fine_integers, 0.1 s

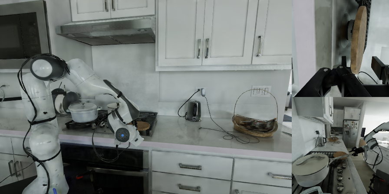R 518 20 66, 61 72 -33, 21 26 94, 44. Camera 47 -817 473, 55 82 -17, 83 -56 -1
51775,1972,6571,7793,21398,15134,4406

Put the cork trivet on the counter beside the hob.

51302,2073,5991,7878,21568,15073,4443
